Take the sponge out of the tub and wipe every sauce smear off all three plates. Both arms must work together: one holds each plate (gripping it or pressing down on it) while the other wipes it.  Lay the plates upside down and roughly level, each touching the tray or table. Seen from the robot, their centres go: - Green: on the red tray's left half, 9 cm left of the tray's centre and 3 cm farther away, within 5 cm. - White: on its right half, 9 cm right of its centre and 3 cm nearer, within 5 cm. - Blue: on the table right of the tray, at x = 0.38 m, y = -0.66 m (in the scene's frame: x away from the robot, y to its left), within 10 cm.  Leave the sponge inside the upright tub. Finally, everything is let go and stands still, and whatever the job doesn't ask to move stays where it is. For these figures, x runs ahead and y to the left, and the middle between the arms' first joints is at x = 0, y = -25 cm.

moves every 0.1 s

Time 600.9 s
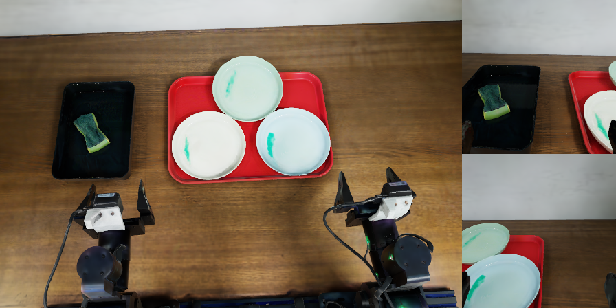C568 R564677312494507600600504506093 L442682308493512599600499507093

R499502502497501502460 L498496503498499499479
R499504504494502503460 L497492505496498499479
R498510510486504508460 L488493519491495497490
R498508514481507513470 L479485532490492495500
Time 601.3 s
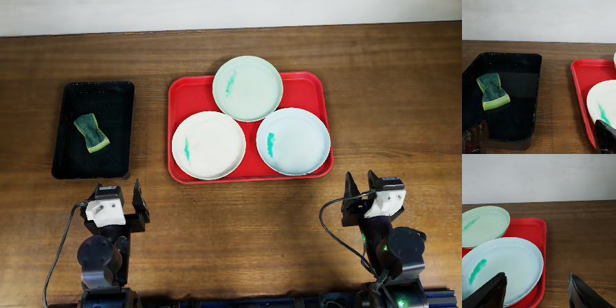C568 R562685313494522597600508505035 L440685311491523597600499509073

R498503517478510516481 L471490543486489493500
R499500518479512518495 L469497547484488492500
R499503519478514518500 L468499550485487492500
R498506519477514518500 L466498553487485493500
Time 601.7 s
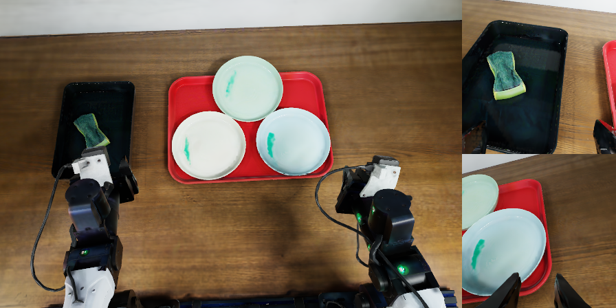C568 R561691318497551586597522490024 L431691325483548586598496522073

R496505520477513519500 L464500554488484494500
R495505520478513519500 L463503553487483494500
R493505521479512520500 L463509551486482494500
R493507521478512520500 L463512552486481495500
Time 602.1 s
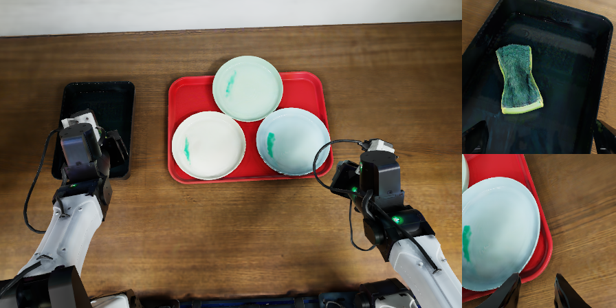C568 R560698321497574568592529472024 L423697339476566571594496535073

R492508520478511520500 L468514543489483497500
R491508520478511520500 L473515533492484498500
R491511518477511520500 L481510520495487499500
R492512517477511519500 L486506513497490500500
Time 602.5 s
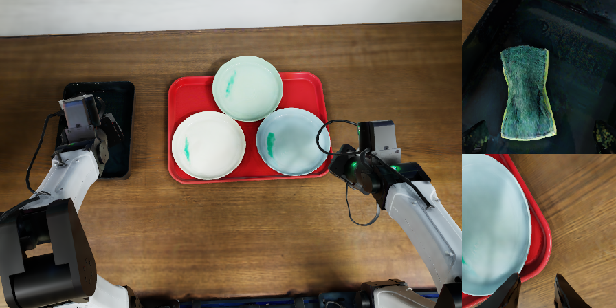C568 R559706325489592539580531449024 L416707348470578555588500548073

R493510514481509517500 L490497510501493500500
R493508512485508515500 L492493510502495501500
R494503510490506512500 L493492510503496501500
R496500509494505509500 L494492510503497501500
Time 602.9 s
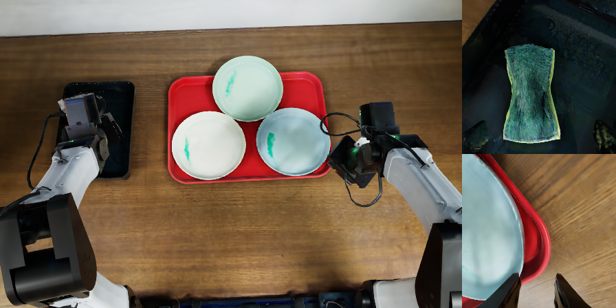C568 R558711326479595522573530438024 L416708348469579553586500550073

R497496508498503506500 L494493509502497501500
R499494508500502503500 L494493509502497501500
R499494508 L496494507502498501500
R500495508 L497497504
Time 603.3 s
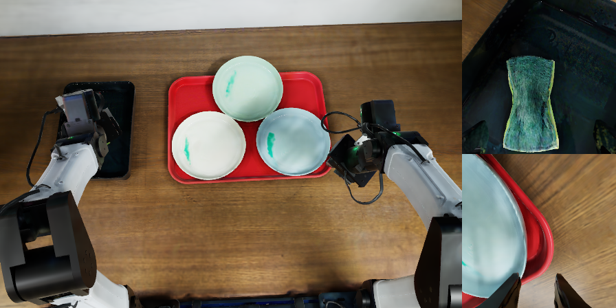C568 R557711326476595520570531436024 L414706350467578554585500552073

R501495508 L498499502
R500495508
R501496506
R501498503
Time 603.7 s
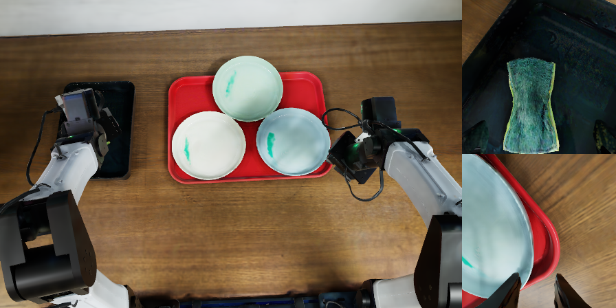C568 R557710328476595521570532436024 L414706351467577554585500552073

hold
hold
hold
R496508503 L496510503
R492516506 L492521506
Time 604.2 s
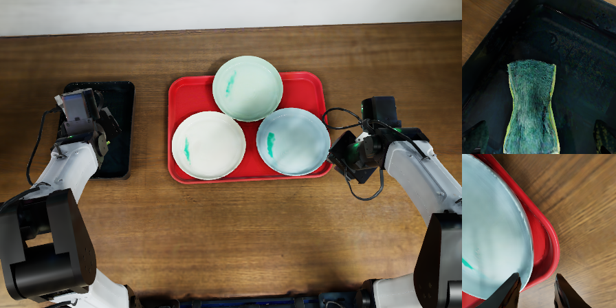C568 R557711329476595521569532435024 L413707352466577554585500553073

R489522508 L489530508499499500500
R486525506 L490534507
R487524501 L493529506
R490523498 L495522506
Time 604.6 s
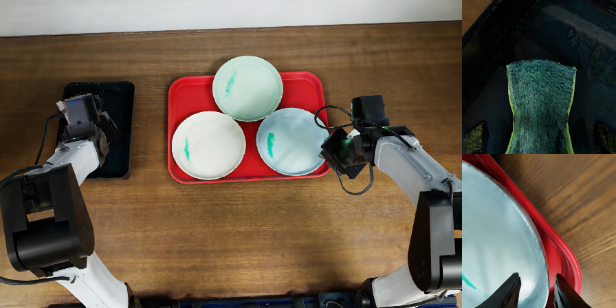C568 R554716333475594523568534435024 L410717354465578552583500555073

R493519494 L498514505
R494517492 L500510504500503500500
R495513491 L502505503500503500500
R496510491 L502502503501503500500
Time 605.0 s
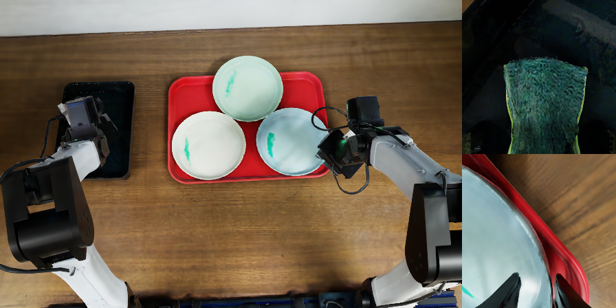C568 R553719334475594522568534435024 L408721354464578552583501556073

R497509491 L503500503501503500500
R497509491 L503500502500503499500
R497509491 L503501501500503499500
R497509491 L503501501500503499500
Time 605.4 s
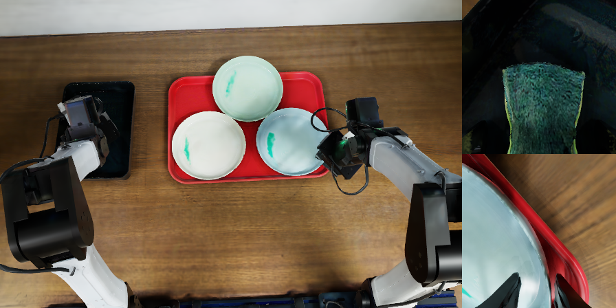C568 R553720334474594522568533435024 L408721355465577553583500555073

R498507492 L503501500
R500504496 L502501500
R501502498
hold
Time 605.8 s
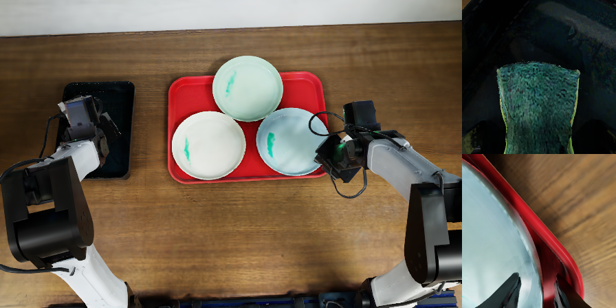C568 R552721332475595521569532435024 L409721355466577553584500554073

hold
hold
hold
R501500500500500500476 L500501499500500500460
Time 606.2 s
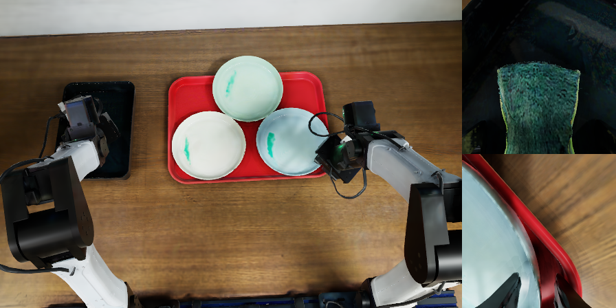C568 R553721332476595520569532435015 L409721355466577553584500554062

R502500499500500500476 L500501499500500500460
R502500499500500500493 L501501499500500500478
R502500499 L501501498499500500493
R502500499 L501493498499501500494
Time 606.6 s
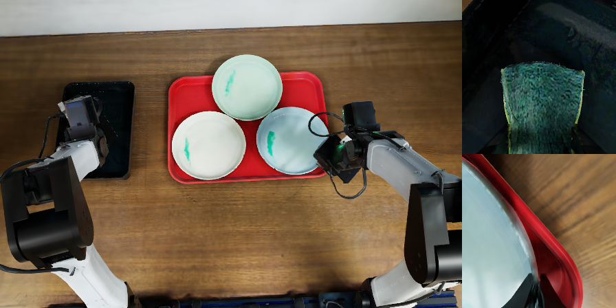C568 R552721332475595520569532435004 L409721355466577554584499554035

R502500499 L501485499499501500494
R502500499 L507462500500511500504
R502500499 L512440501502520500500
L526428507505527501500
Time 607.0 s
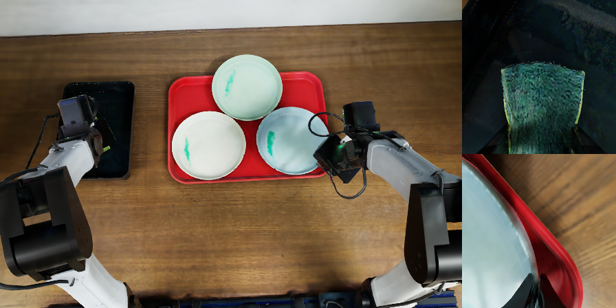C568 R552721332475595520569532435004 L411715351473581551589501545035

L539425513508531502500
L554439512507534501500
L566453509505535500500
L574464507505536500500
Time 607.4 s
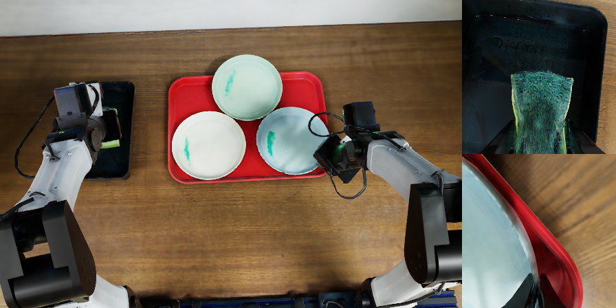C568 R552721332475595521569532435004 L426700353491580559599500515032

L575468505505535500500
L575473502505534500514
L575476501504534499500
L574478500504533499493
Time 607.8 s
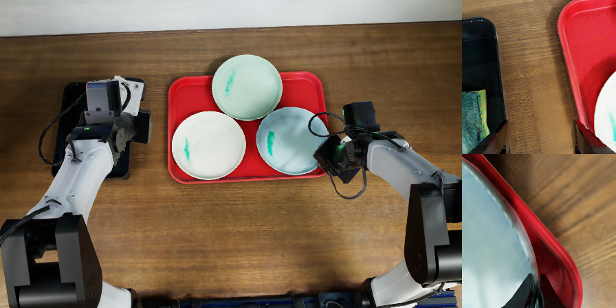C568 R552721332475595521569532435004 L446698353510580559599499484043

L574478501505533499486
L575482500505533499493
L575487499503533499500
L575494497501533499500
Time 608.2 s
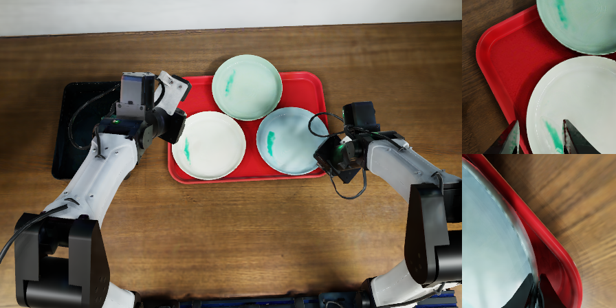C568 R552721332475595521569532435004 L472694352532578554586500449030

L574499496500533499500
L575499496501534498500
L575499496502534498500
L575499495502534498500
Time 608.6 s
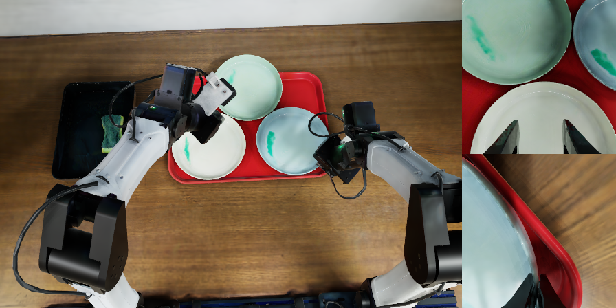C568 R552721332475595521569532435004 L494696352548579539564499423030

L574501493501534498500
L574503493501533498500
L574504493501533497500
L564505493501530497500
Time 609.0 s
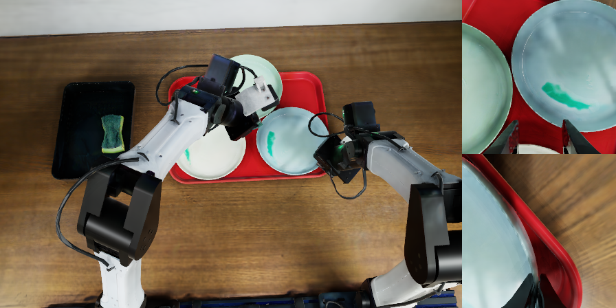C568 R552721332475595521569532435004 L516699351558579520536498407030

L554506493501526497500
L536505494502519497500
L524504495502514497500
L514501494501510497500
